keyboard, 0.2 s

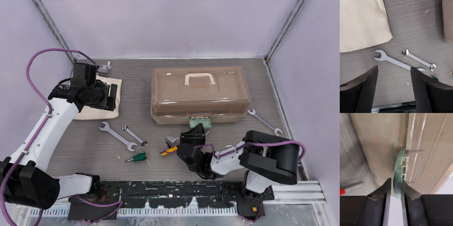R 115 769 366, -4 25 97, -1 -97 25, 17. L -266 666 425, 9 82 57, 98 3 -20, 61. Camera 864, -1 87 49, 100 1 0

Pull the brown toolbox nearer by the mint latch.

R> a11 r2 q2 j2 x17 L> x1
